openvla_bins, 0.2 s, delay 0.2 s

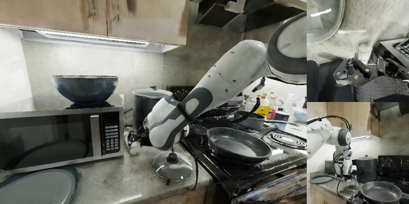R -97 234 670, -50 70 51, -84 -26 -47, 65. Camera 386, 3 -97 -24

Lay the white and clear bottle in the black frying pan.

126 130 131 128 128 128 189
